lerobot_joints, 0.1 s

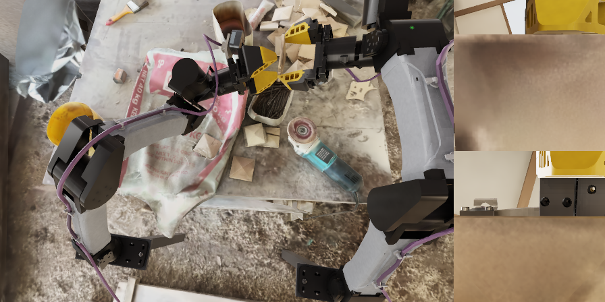R joints 7 125 127 -61 -64 106, 466 -100 293, 11 92 -37, -96 0 -29, 74. L joints -29 126 83 60 43 -89, 452 -72 279, 28 -94 22, -27 14 95, 93. Camera 110 -46 716, 30 10 -95, 14 -99 -6
{"right_j1.pos": 7.3, "right_j2.pos": 124.7, "right_j3.pos": 127.2, "right_j4.pos": -60.9, "right_j5.pos": -63.8, "right_j6.pos": 106.5, "right_grip.pos": 79, "left_j1.pos": -29.1, "left_j2.pos": 125.9, "left_j3.pos": 82.9, "left_j4.pos": 60.1, "left_j5.pos": 43.0, "left_j6.pos": -89.2, "left_grip.pos": 100}

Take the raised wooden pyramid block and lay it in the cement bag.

{"right_j1.pos": 9.3, "right_j2.pos": 124.3, "right_j3.pos": 126.0, "right_j4.pos": -60.3, "right_j5.pos": -64.1, "right_j6.pos": 106.8, "right_grip.pos": 35, "left_j1.pos": -29.1, "left_j2.pos": 125.9, "left_j3.pos": 82.9, "left_j4.pos": 60.1, "left_j5.pos": 43.0, "left_j6.pos": -89.2, "left_grip.pos": 100}
